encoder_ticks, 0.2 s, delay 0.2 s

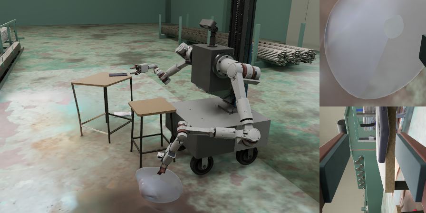R joints 126 -44 21 -48 34 128 -10, 346 -869 546, 90 43 -1, -1 0 -100, 39. L joints -101 -47 114 -100 -70 71 8, 514 391 275, 16 -53 -83, -51 -77 39, 78. Camera 983 1679 1142, -32 -88 -34, -94 34 0
3487,1549,2282,1503,2430,3506,1939,39,894,1510,3344,911,1253,2852,2144,78

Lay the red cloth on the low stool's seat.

3487,1549,2282,1503,2430,3506,1939,40,899,1584,3319,892,1425,2870,2350,78
